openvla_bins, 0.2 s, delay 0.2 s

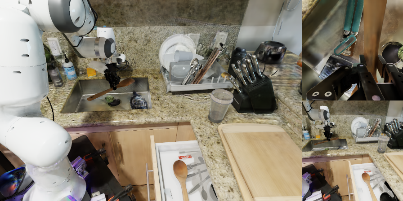R -229 -81 1030, 0 81 58, -73 -40 55, 25. Camera 779, 0 -80 -61

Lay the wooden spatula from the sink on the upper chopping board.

145 136 115 128 120 122 0
